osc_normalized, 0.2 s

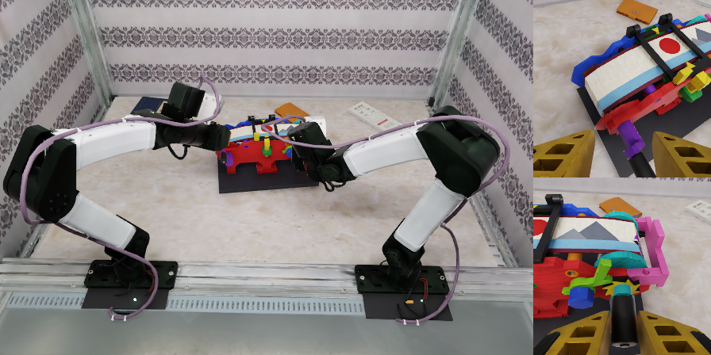R 300 -103 128, 89 6 -46, 7 -100 1, 16. L 300 129 173, 70 -36 -61, -41 -91 7, 36. Camera -534 -14 820, 73 2 -69, 2 -100 0

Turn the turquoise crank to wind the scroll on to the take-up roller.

[-0.030, -0.036, -0.068, -0.038, 0.074, 0.035, 0.78, 0.000, 0.000, 0.000, 0.000, 0.000, 0.000, 0.22]
